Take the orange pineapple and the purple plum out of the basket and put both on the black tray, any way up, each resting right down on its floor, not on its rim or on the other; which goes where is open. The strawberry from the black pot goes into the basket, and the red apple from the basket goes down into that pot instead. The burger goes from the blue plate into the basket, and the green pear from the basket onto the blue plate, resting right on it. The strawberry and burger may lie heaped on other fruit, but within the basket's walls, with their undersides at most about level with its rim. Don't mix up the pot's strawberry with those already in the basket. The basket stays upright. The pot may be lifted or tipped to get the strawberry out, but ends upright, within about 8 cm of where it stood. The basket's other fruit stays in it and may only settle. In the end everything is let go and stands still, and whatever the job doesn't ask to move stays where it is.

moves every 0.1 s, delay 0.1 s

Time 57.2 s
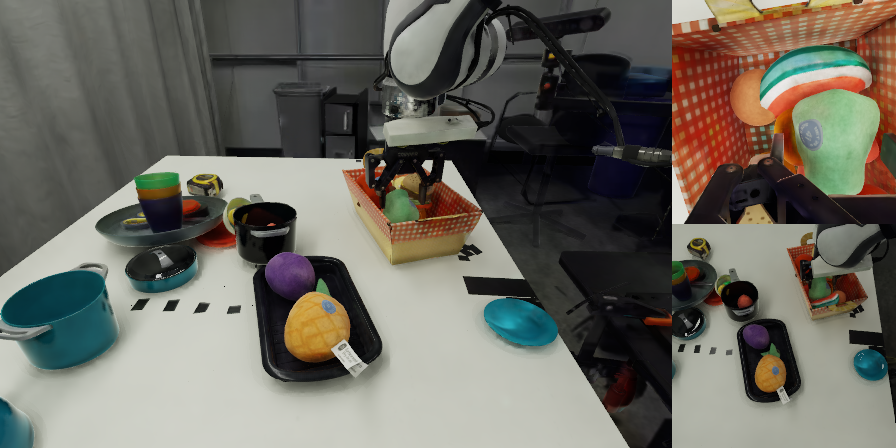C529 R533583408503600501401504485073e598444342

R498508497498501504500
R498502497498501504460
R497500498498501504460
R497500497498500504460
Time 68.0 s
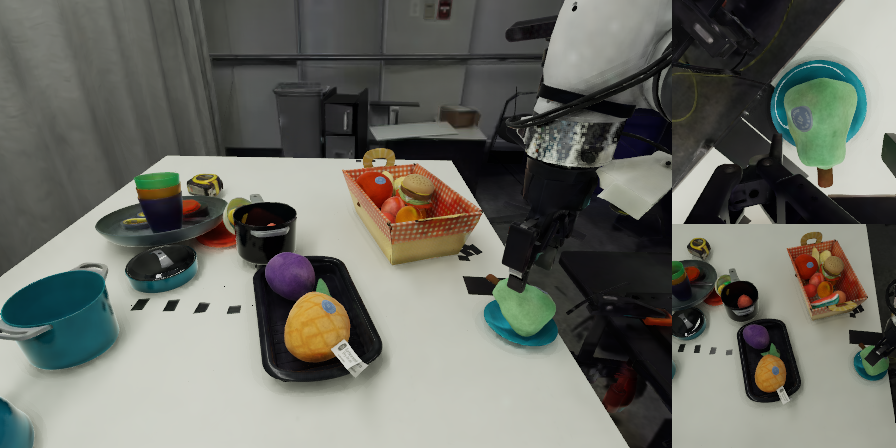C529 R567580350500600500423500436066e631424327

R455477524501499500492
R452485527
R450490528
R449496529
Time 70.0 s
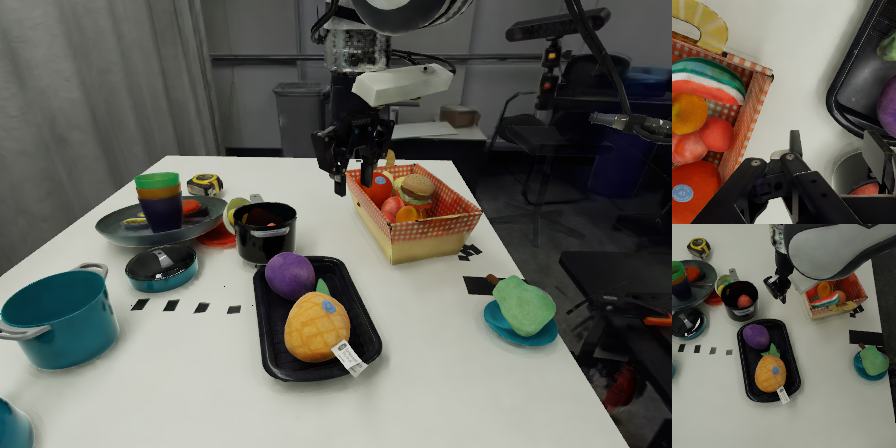C529 R507562383500600503422502438050e600439331

R439523522497497500500
R439525521496497500500
R439526521496497500500
R451526515496497501500
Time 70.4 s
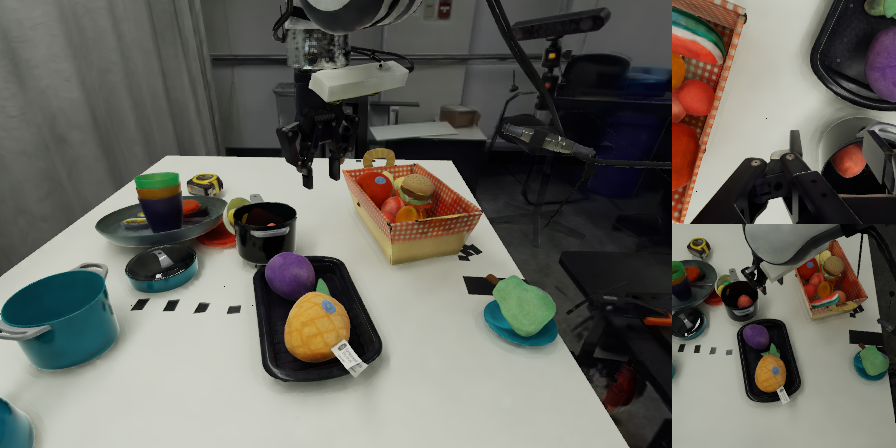C529 R494562389501600503422503438050e591448335

R454527513496497501500
R458528510496497501500
R459526509496497501500
R465525506495498501500
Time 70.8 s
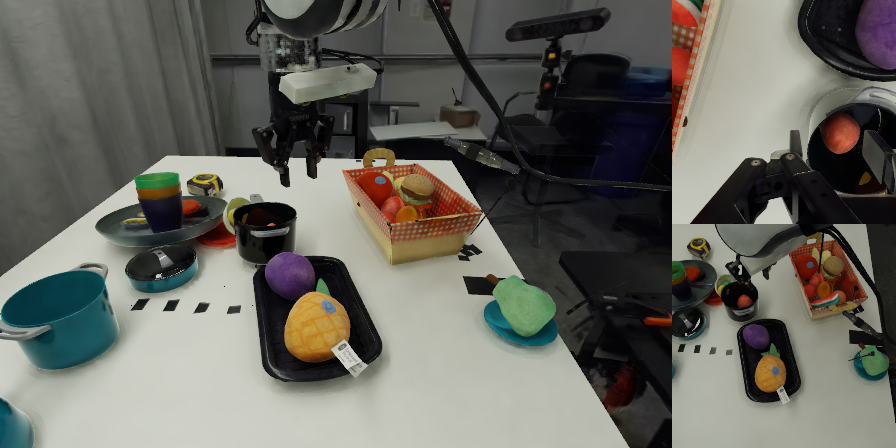C529 R485563394502600504422504437050e585457338

R468527504495498502500
R471528503495498502500
R474528502495498502500
R476528501495498501500
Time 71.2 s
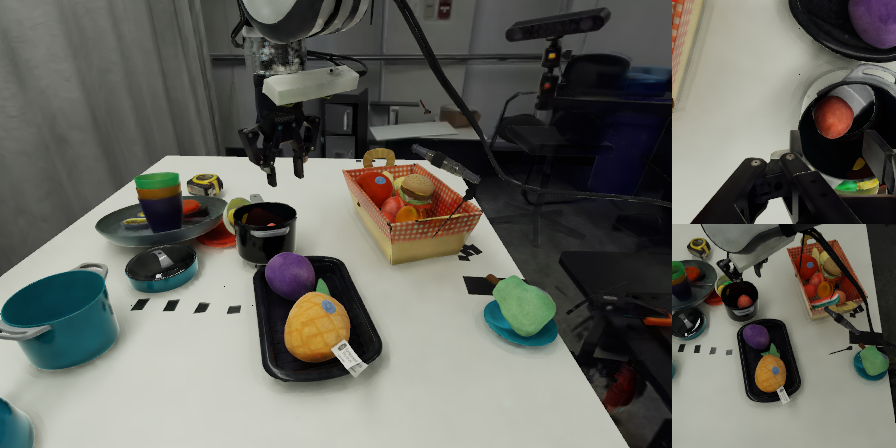C529 R480564397502600504422504437050e581464341

R477527500495498502500
R477527500495498502500
R477527499495499502500
R479527499495499502500
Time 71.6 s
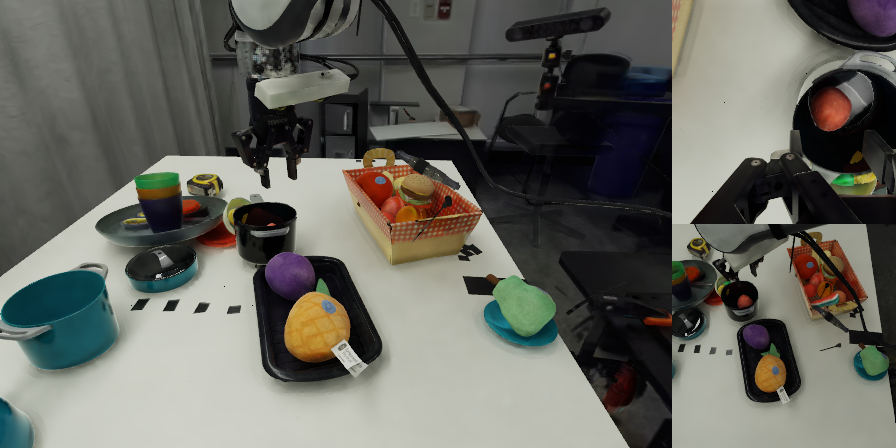C529 R477566399502600504423504437050e579468342

R482526497495499502500
R484525496495499502500
R487524495495499502500
R488522494495499502500
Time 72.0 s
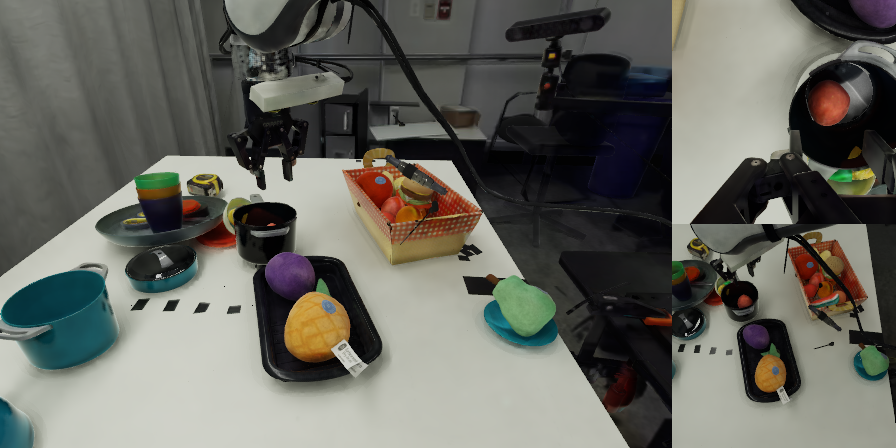C529 R475567400502600504423504436050e578472343

R488522494495499502500
R489522494495499502500
R490520496496499501500
R491516499498498501500
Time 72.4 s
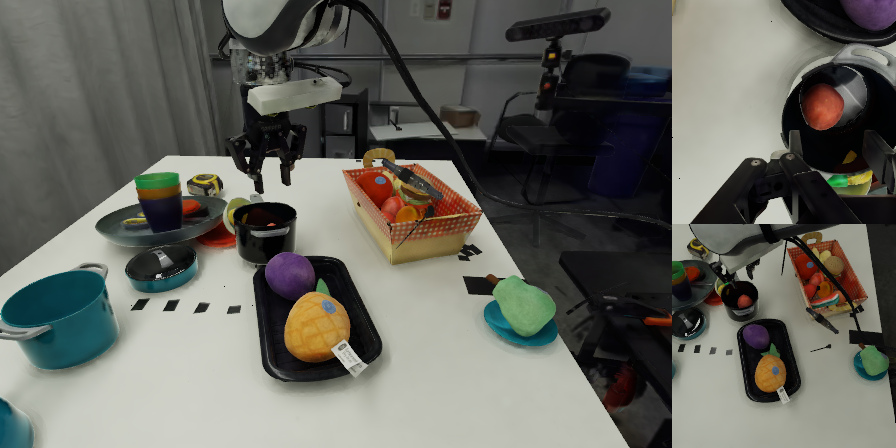C529 R474569398501600501422502437050e577473344

R492509500
R494503500
R497498499
R499495499
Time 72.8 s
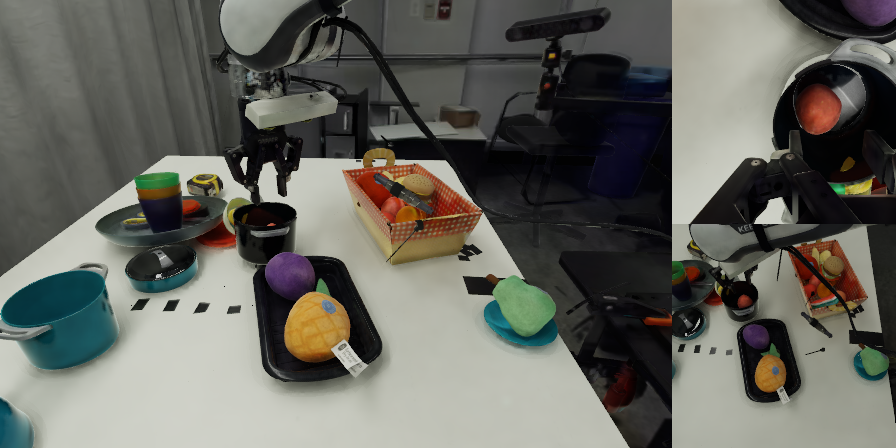C529 R472573398500600500423500436050e576478345

R502496499
R503497499
R504499500
R504499500
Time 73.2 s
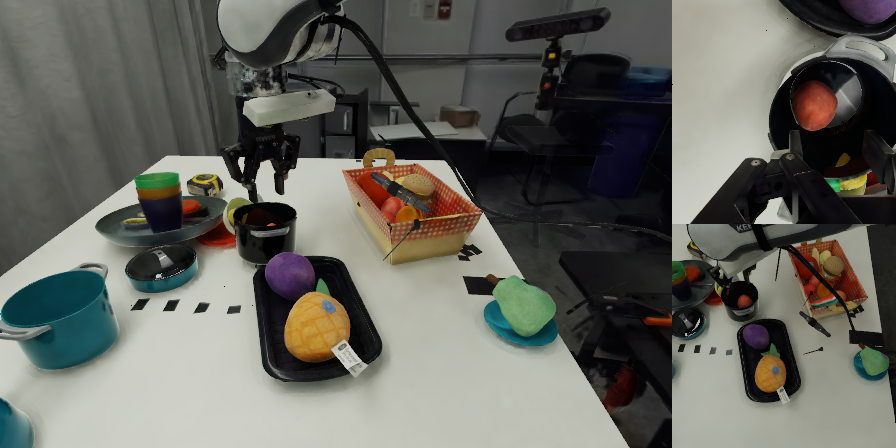C529 R471573398500600500424500435050e576478345

R504499499
R504499499
R504499499
R504499499
R502507499501502499500
R500515498503504499500
R499525499506506499500
R496533499508507499500
R494537502508506499500
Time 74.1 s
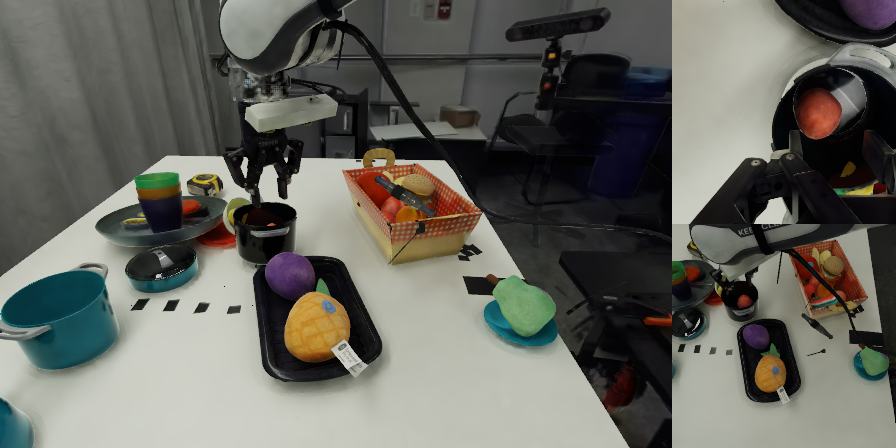C529 R473575397501600500422501437050e576479345

R494537504508504499500
R494528507507503500500
R493523509506502500500
R493519509506502501500
